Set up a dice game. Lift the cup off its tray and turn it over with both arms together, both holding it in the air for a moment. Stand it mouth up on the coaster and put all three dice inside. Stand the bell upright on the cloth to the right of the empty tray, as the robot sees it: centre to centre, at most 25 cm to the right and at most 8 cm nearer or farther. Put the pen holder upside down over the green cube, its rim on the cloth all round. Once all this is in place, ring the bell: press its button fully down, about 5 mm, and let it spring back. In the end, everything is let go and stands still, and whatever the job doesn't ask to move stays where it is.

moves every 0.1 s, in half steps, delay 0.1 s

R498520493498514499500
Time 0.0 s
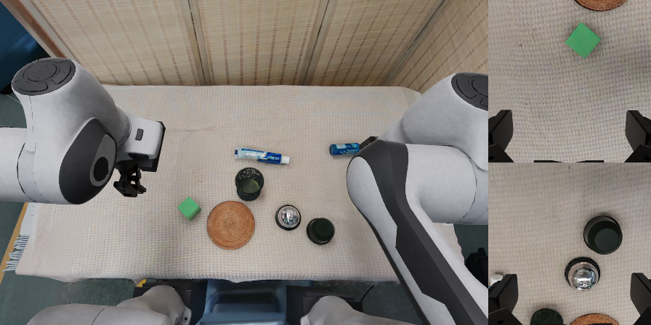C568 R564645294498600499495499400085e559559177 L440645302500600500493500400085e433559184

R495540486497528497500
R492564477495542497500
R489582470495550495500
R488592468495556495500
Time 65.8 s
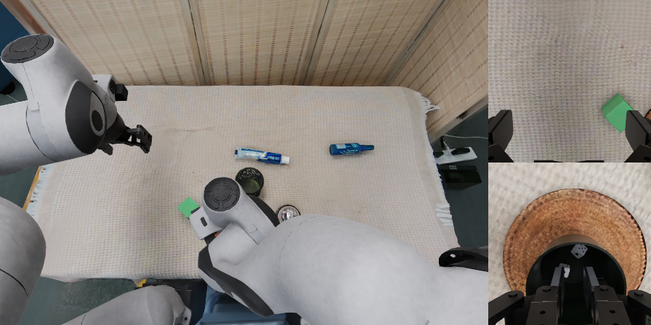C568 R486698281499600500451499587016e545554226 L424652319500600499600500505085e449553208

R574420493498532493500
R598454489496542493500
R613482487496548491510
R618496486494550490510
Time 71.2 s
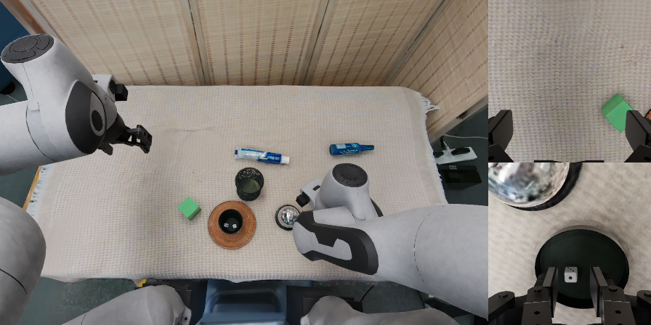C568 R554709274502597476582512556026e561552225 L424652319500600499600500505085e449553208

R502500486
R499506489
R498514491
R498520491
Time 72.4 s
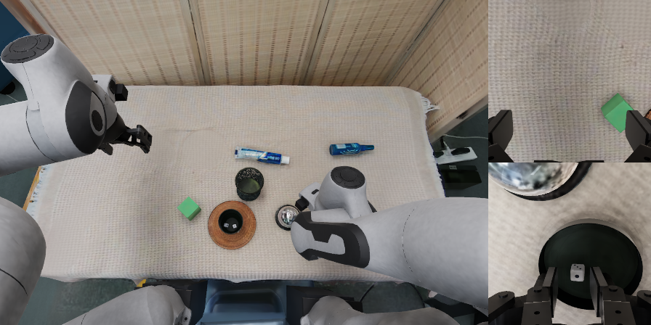C568 R554713272502596474581514557026e560553229 L424652319500600499600500505085e449553208

R501516504
R501514504
R501514504
R501512502
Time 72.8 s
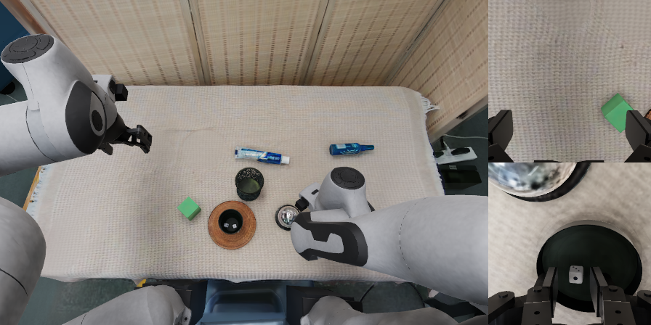C568 R554713272502597475581513557026e559553231 L424652319500600499600500505085e449553208

R500510500
R501506498
hold
hold
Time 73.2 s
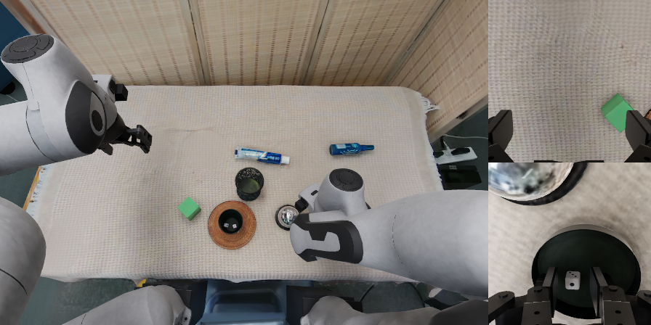C568 R554715272503597475581512557026e558553232 L424652319500600499600500505085e449553208

hold
R499498498500500500474
R499498498500500500474
R499498498500500500477
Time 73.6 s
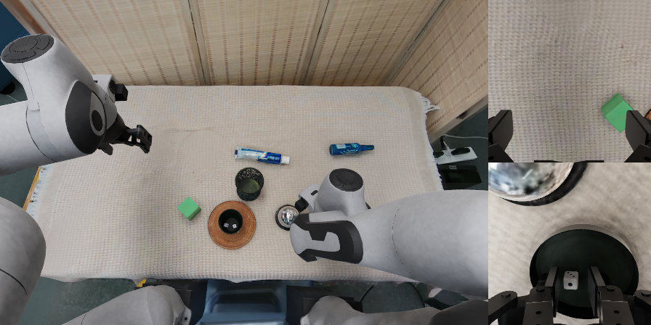C568 R554715273503597476581512557014e558553232 L424652319500600499600500505085e449553208

R499498498500500500486
R503494495500500500490
R509488490500500500490
R509480490500500500490
R508472492
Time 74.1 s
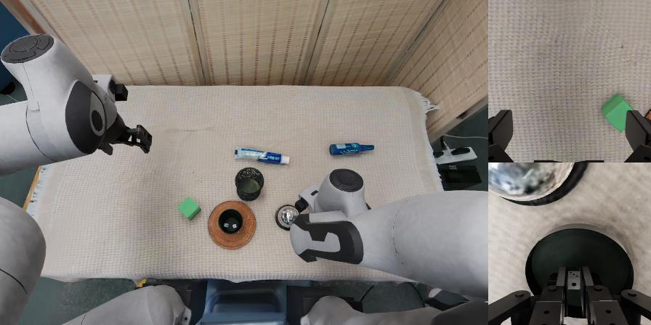C568 R554714272503597476581512557010e559553231 L424652319500600499600500505085e449553208

R505434495500502500490
R502396499502506501490
R482370506506512500490
R460358510513518499490
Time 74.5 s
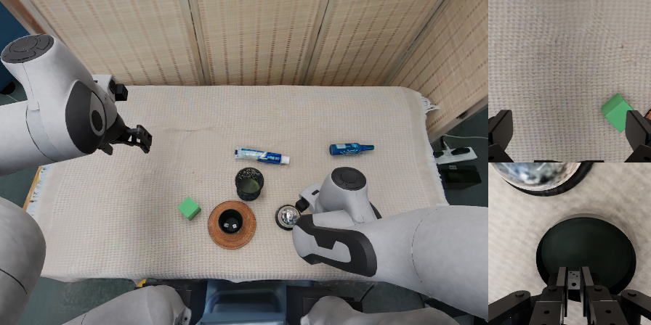C568 R552704272501597476582513556010e564552217 L424652319500600499600500505085e449553208

R437388510515520498490
R424424507514518495490
R415456500510516494490
R411476499505516495490
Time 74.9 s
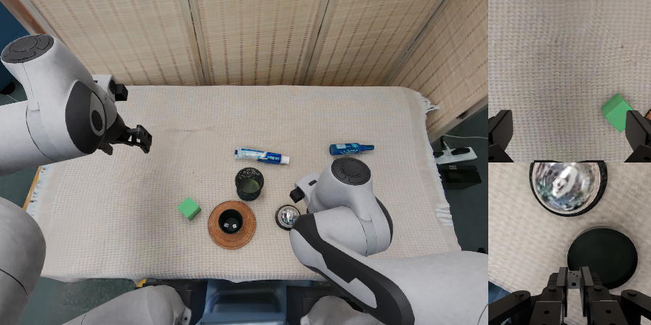C568 R542693275499599483586509551010e569552203 L424652319500600499600500505085e449553208

R410484503505518495490
R410484513507518496490
R407486523509518496490
R404488526507518496490
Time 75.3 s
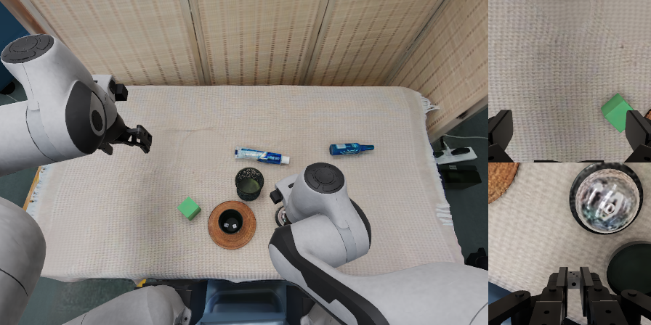C568 R527691274499599487589507544010e567552203 L424652319500600499600500505085e449553208

R402490528507516496490
R400492527507516496490
R397494529507518496490
R400496527507518498490
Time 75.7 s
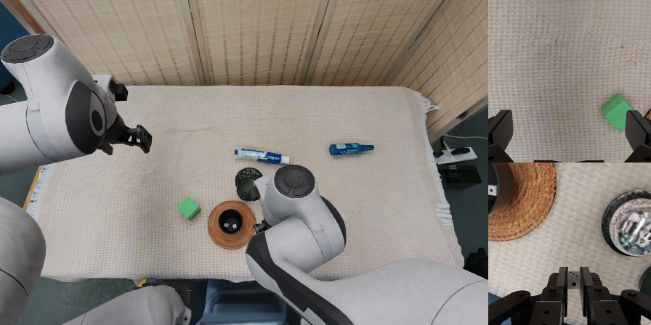C568 R514690276499600492592504539010e564551207 L424652319500600499600500505085e449553208

R397498529507518498490
R400500527505516497490
R406500527505516497490
R423500523503514497490
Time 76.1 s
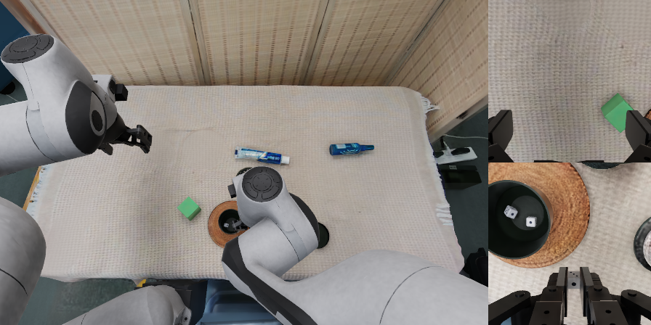C568 R501690278499600495594502533010e558551212 L424652319500600499600500505085e449553208

R436506522503512497490
R447510521505512497490
R456512519505510497490
R462512519505508497490
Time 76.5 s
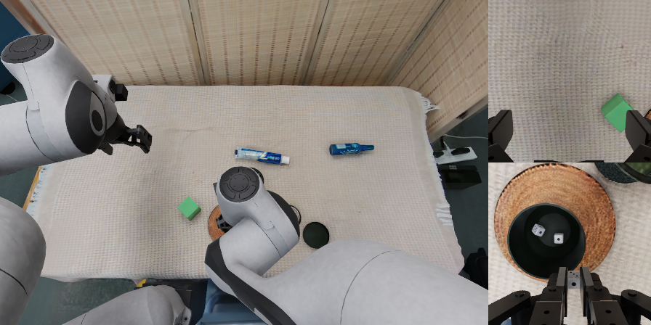C568 R493691279499600497596502528010e553551217 L424652319500600499600500505085e449553208

R468510518505506497490
R472508519505506497490
R473506518505506497490
R473506518505506497490
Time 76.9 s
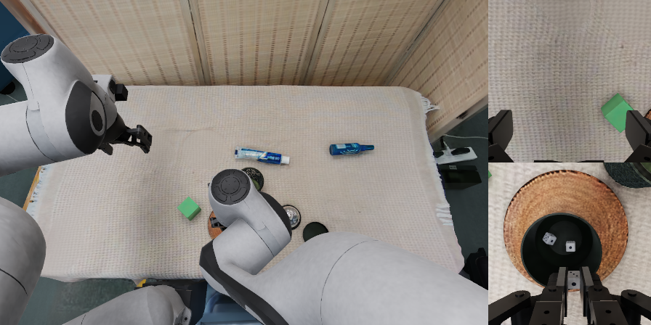C568 R490693280498600498597502526010e550552220 L424652319500600499600500505085e449553208

R473504518505504497490
R479502517503504497490
R484500514
R488498515
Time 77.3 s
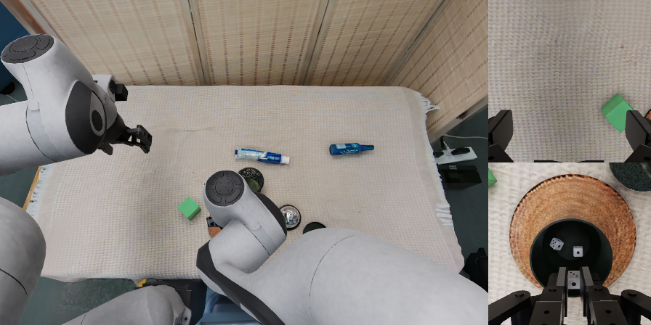C568 R487694280498600498597502524010e549552221 L424652319500600499600500505085e449553208

R490496514
R492496514
R493496512
R493496511
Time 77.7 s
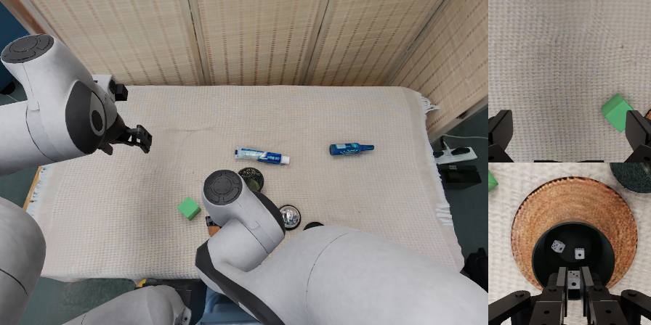C568 R486693281499600499597501524010e548552222 L424652319500600499600500505085e449553208

R496498507
R501500504
R505500503
R506500502
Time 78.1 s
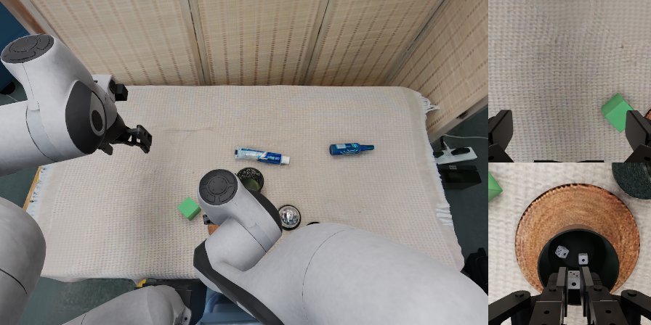C568 R486693282499600500597501524010e548552223 L424652319500600499600500505085e449553208

R506498500
R504498499
R503498497
R502498499
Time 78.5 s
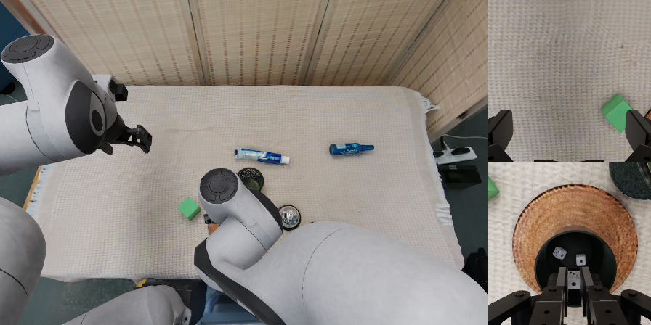C568 R486694282500600500597500523010e548552223 L424652319500600499600500505085e449553208

hold
hold
hold
R503504505
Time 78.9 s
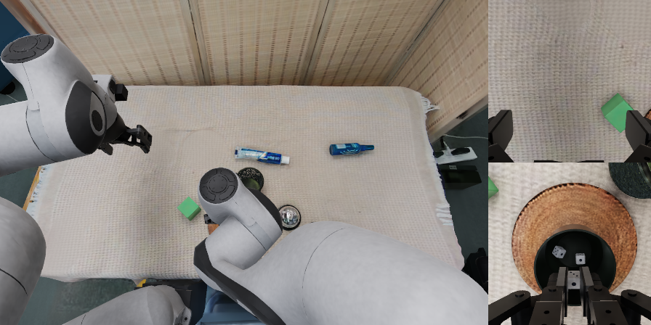C568 R486694282500600499597500523010e548552223 L424652319500600499600500505085e449553208

R504510509
R504528509
R502546507
R498562506
R494572507
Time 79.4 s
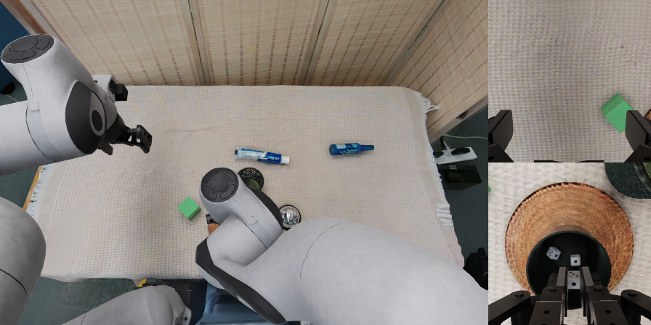C568 R488697283501600499597499524010e546553226 L424652319500600499600500505085e449553208

R492566506
R492556506
R492536508
R491522510505502503490
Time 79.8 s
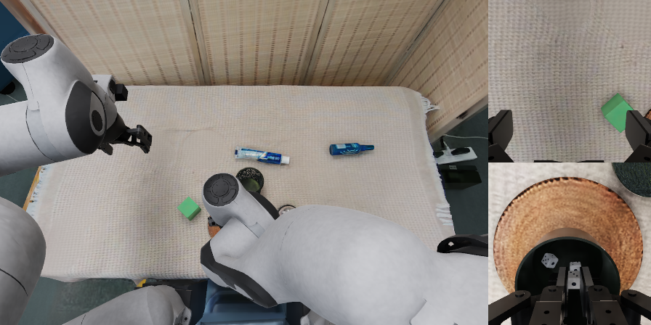C568 R488705282502600498597499524010e542555231 L424652319500600499600500505085e449553208

R493512512505502503514
R493508511505502503507
R493506511503502505507
R495506509503502505500
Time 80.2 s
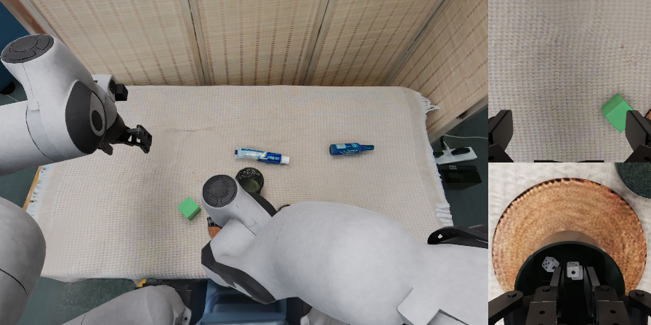C568 R487705283502600499597499525016e541556233 L424652319500600499600500505085e449553208

R496508507
R499506504
R500504500
hold
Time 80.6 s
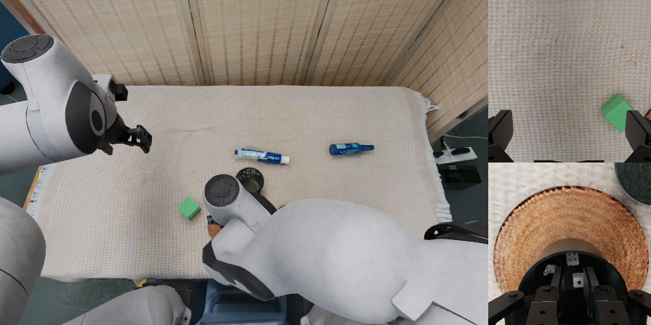C568 R487706284500600500597500524016e541556234 L424652319500600499600500505085e449553208

R499500498
R499498496
R499498496
hold
hold
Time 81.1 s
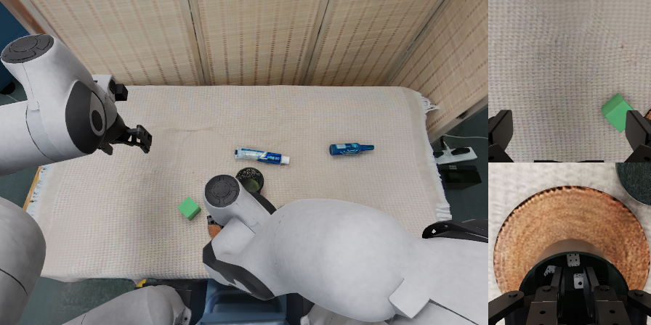C568 R487706284500600500597500524016e540556234 L424652319500600499600500505085e449553208

R502492492
R506486487
R506478487
R507470488
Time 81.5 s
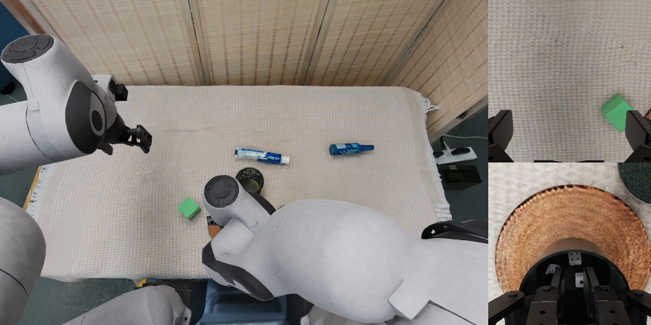C568 R486706283500600500597500523016e541556233 L424652319500600499600500505085e449553208

R507434489
R509400488
R518368488
R524350488
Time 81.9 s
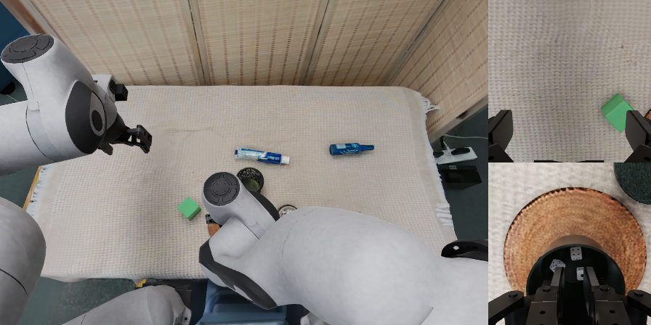C568 R486697284499600500597501523016e546554226 L424652319500600499600500505085e449553208

R552384491501498498540
R578424494501498498540
R600466496499498498540
R617490496497498497540
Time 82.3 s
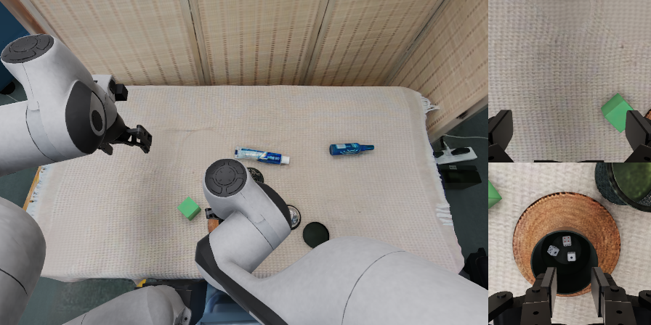C568 R492683285498600502597501523036e555551214 L424652319500600499600500505085e449553208

R621498497497500497540
R616496498497500497540
R612500499499498498531
R612506501499498498523
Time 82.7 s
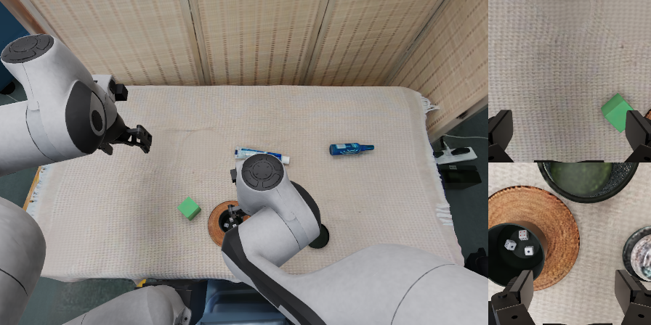C568 R507684286498600500597502522070e561551209 L424652319500600499600500505085e449553208

R608512500499496496514
R601528502501496496506
R588538503
R574542503
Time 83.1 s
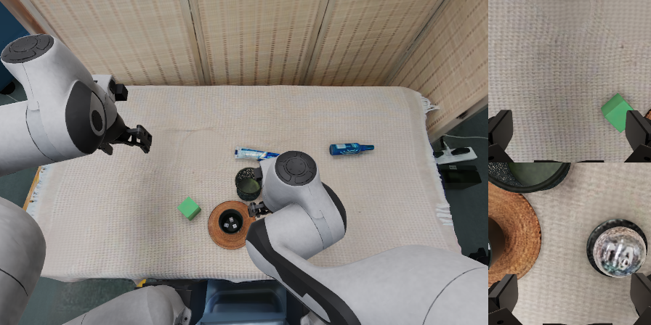C568 R520688287498600499597502522085e563551208 L424652319500600499600500505085e449553208

R562542502
R545534502
R538530504
R534526505
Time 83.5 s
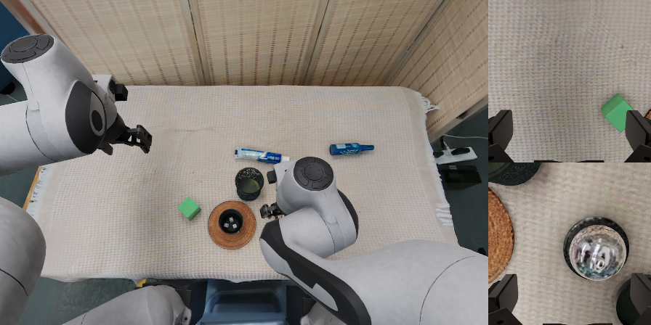C568 R527693287498600499597502522085e563551210 L424652319500600499600500505085e449553208

R532524504
R530524504
R530522504
R528522503
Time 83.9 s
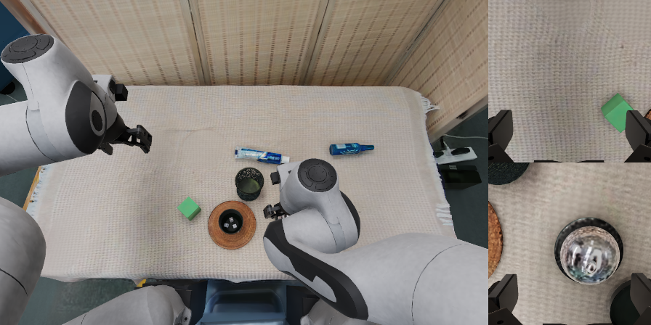C568 R529695288498600500597502522085e562551213 L424652319500600499600500505085e449553208

R529522501
R527518501
R523514500
R518510501
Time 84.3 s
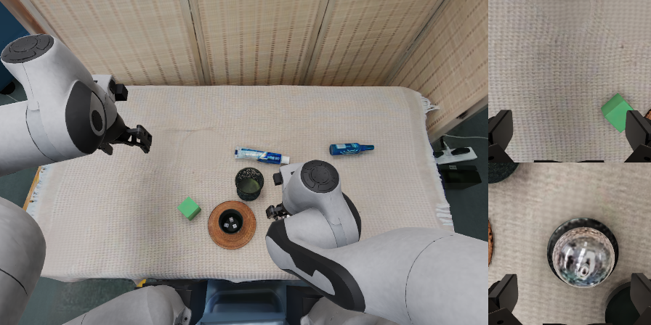C568 R531698288498600500597502522085e561551215 L424652319500600499600500505085e449553208

R516506502
R516504502
R516504502
R514504502
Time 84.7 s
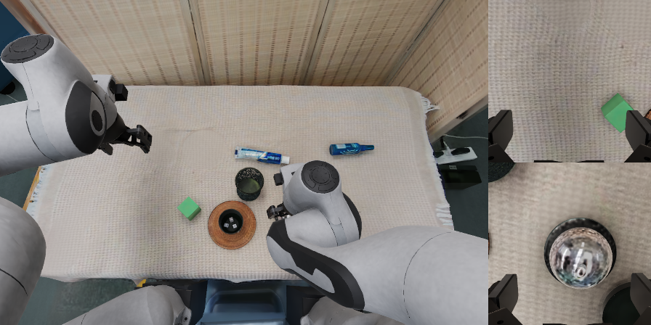C568 R532698288499600500597501523085e561551216 L424652319500600499600500505085e449553208

R509502498
hold
hold
hold
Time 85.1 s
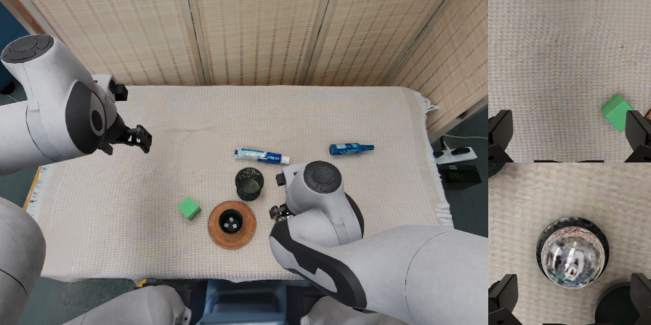C568 R533698288500600500597500524085e561551216 L424652319500600499600500505085e449553208

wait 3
R498516499
R498532499
R500550500
R500562500
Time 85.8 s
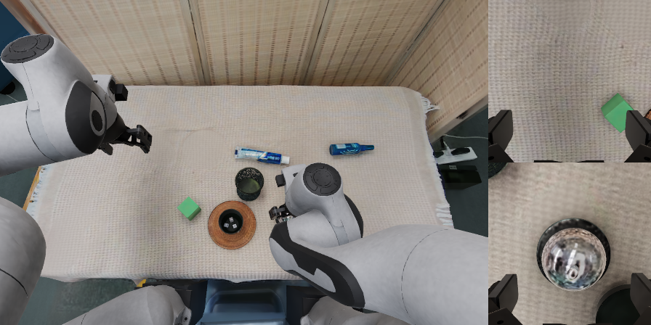C568 R533701288499600501597500524085e559551219 L424652319500600499600500505085e449553208

R500550500
R499548502
R497542503
R496540507
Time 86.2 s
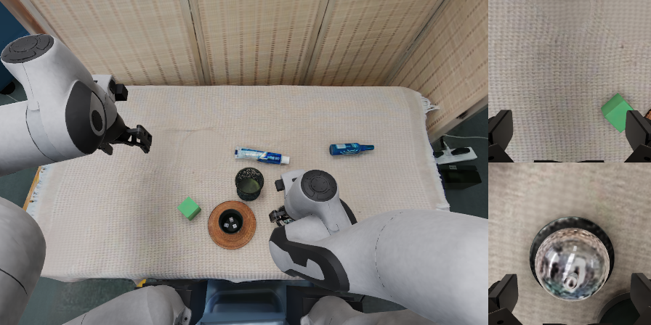C568 R534708287500600501597500525085e555552228 L424652319500600499600500505085e449553208

R494532507
R494528509
R491526510
R491524510
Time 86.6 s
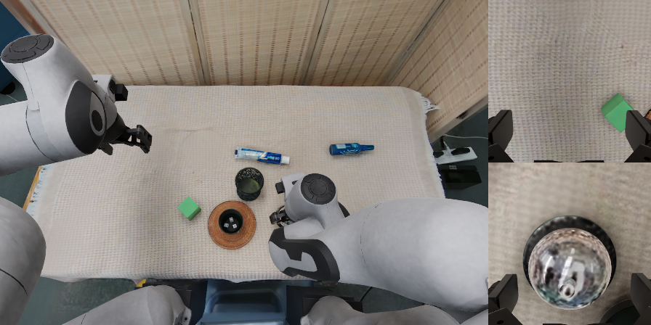C568 R534711287500600501597500525085e553553232 L424652319500600499600500505085e449553208

R491526510
R491526510
R491524510
R491518510
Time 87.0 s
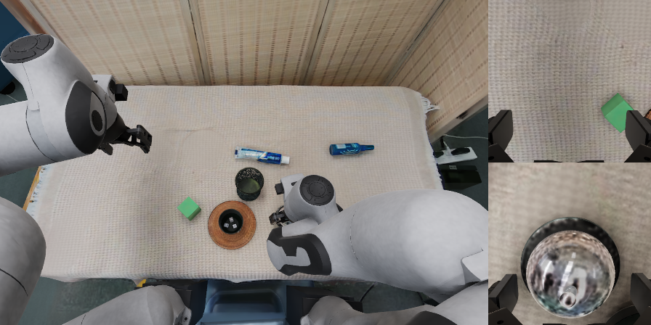C568 R534714287500600501597500525085e552555235 L424652319500600499600500505085e449553208

R493512511
R493508511
R495506511
R495504511
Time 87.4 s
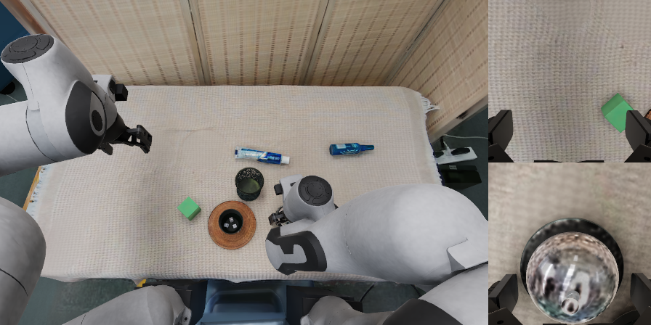C568 R534715287500600500597500525085e550555237 L424652319500600499600500505085e449553208

R495504509
R495504505
R496504501
hold
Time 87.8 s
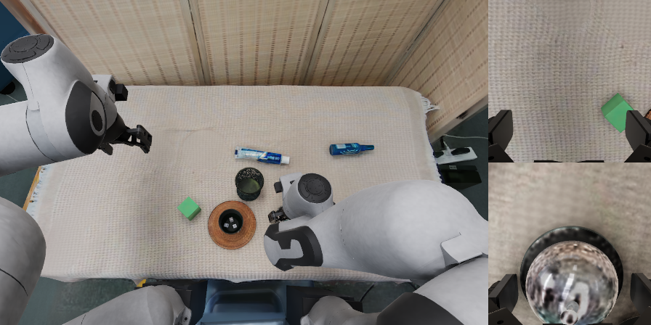C568 R533716288500600500597500524085e550556238 L424652319500600499600500505085e449553208

hold
hold
hold
hold
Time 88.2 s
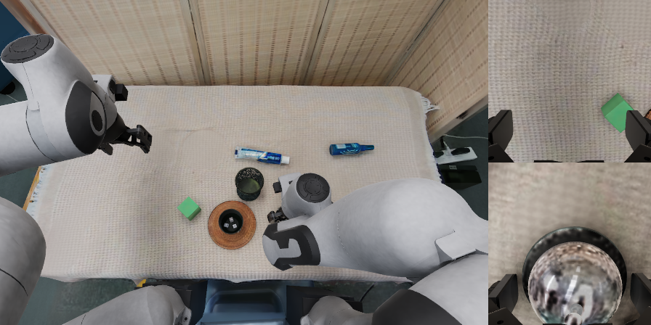C568 R533716288500600500597500524085e549556239 L424652319500600499600500505085e449553208

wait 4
R502498499500502500460 L528510497500500500460
R502498499500502500460 L557520496500500500460
R502498499500500500460 L569526496500500500460
R501498498500500500460 L586534494502496499463
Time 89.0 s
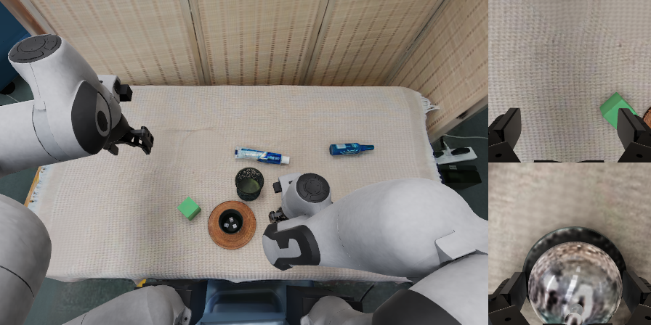C568 R533716288500600500597500524065e549556239 L428653318499600498600501502065e449553207

R502498499500500500460 L593536494503494497472
R507472498500502500460 L597540493505494497481
R511446499500504500460 L599542493505494497489
R513422497 L597542495507492498500
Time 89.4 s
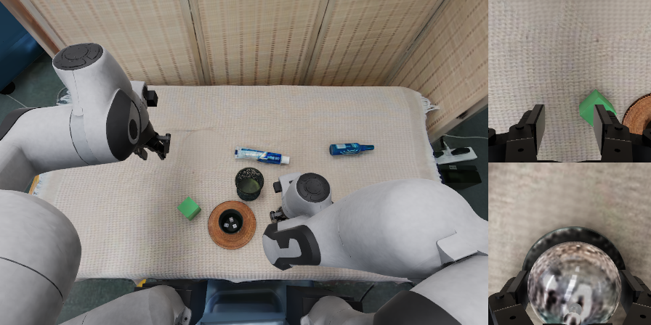C568 R533715289500600500597500523065e551555236 L441657317499600497600501501036e450553207

R538422496500516500490 L597542495505492497500
R564430492502526501490 L596542497505492497500
R586446488502532499490 L594542496505492497500
R603464488501534498490 L596544499505492497500
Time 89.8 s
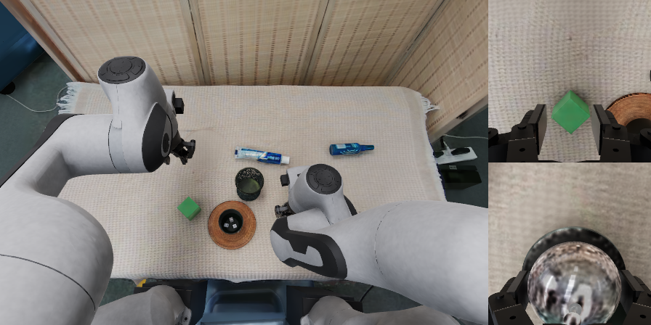C568 R539705290499600500599501514065e558552226 L455662316499600498600502501036e451553207

R607474487501536498490 L598544497503492497500
R606482489501538498490 L598544497503492495500
R604486488501538498490 L600544498503492495500
R604490490501538498490 L599544500503492495500
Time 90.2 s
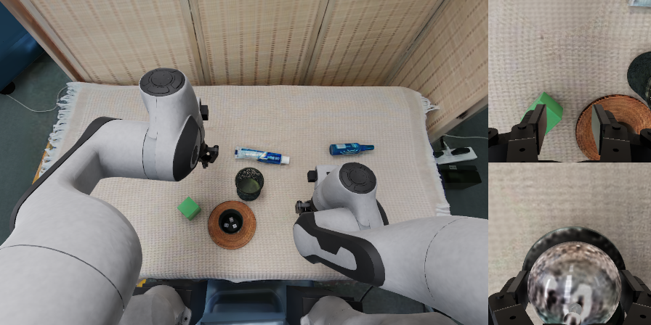C568 R554703289499600500600501495065e563551219 L468667315498600499600502501036e452553210

R602492490501538498490 L601542500503492495500
R602498490501538498490 L603542501502492494500
R602506490499538498490 L605540501502492494500
R602510492499538498490 L605540503502492494500
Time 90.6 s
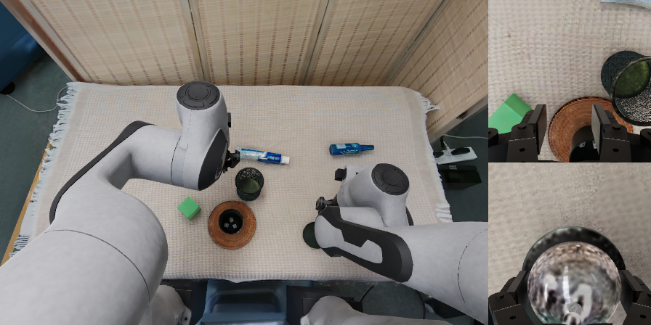C568 R569703288498600500597502475065e565551218 L481672314498600499600502501036e452553214

R599526495499538496490 L603540503502494494500
R595540500499538496490 L600540504501494496500
R588548505499534496490 L594538504501494496500
R570546508499528496490 L575532506501494496500
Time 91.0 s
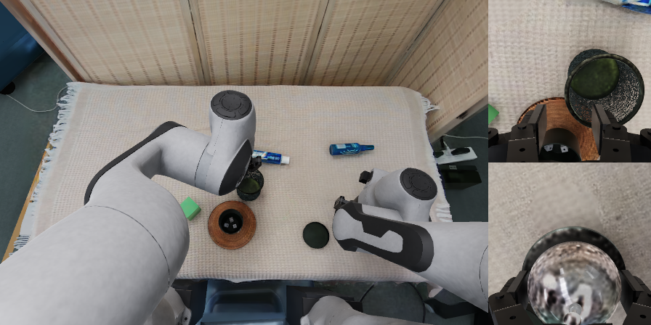C568 R581705287498600500590502457065e567552221 L494677313498600500600502501036e451552221

R553536510499518496490 L566528507499494496500
R539526510499510496490 L556526509499494496500
R530518510501506496490 L551524510501494496500
R525514509 L545522508501492496500
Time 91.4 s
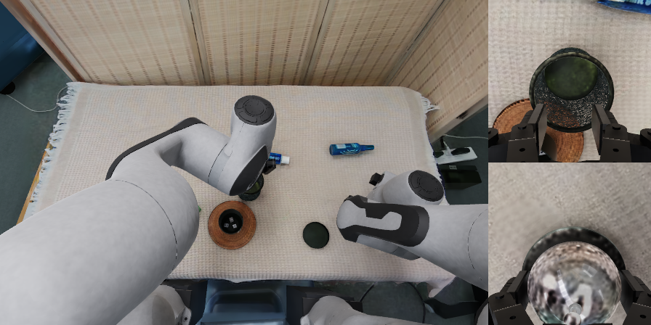C568 R586710287498600499586501449065e567553229 L502680312498600500600502501036e450553228

R523512508 L540520506501492496500
R521510508 L536518505501494496500
R521510508503502497490 L534516505502494494500
R520508510 L532516504502494494500
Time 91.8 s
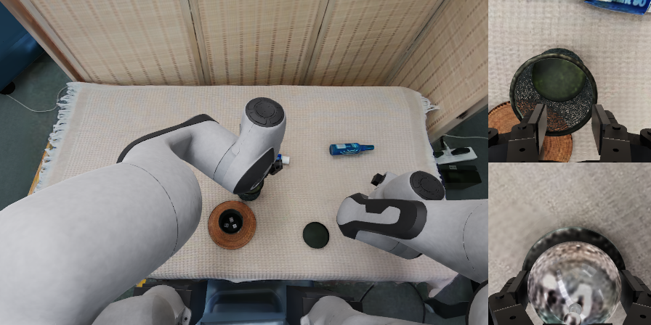C568 R588710287498600500585501448065e567553231 L506681312498600500600502502036e449553233

R519508507 L532516504501494496500
R519508507 L528514503501494496500
R516506508 L524512502501494496500
R514506508 L520510503501494496500
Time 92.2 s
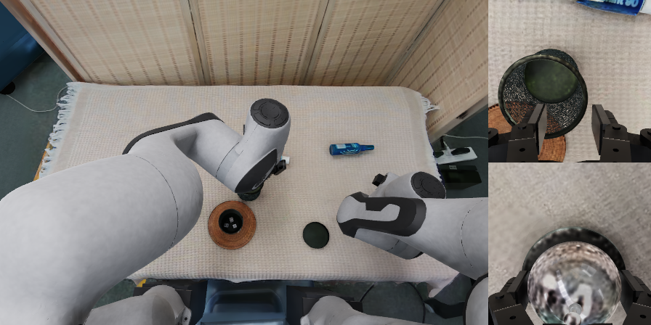C568 R588711287498600500585501447065e567553232 L508682313499600499600501502036e448553236

R514506508 L516508502501494496500
R514506508 L516508502501496496500
R513506506 L514508502
R510504503 L512506501
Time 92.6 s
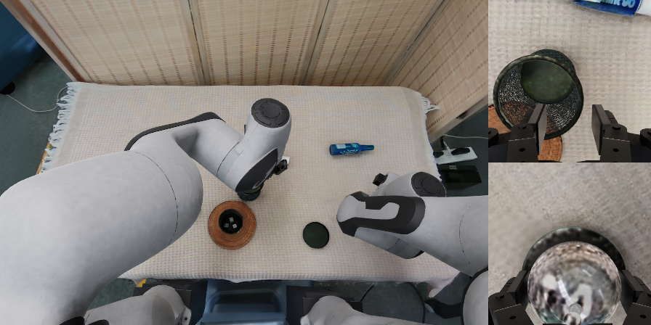C568 R589711288499600501585501447065e567554233 L509683313499600500600501503036e448554237

R506502502 L510506501
L506502500
hold
hold
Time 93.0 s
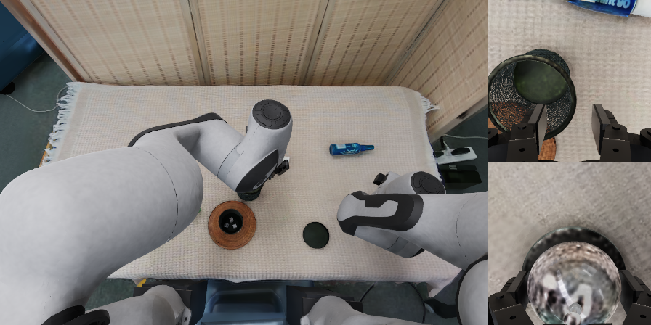C568 R590712288500600501585500447065e567554234 L511684313501600500600499504036e447554239

hold
hold
hold
L496500501
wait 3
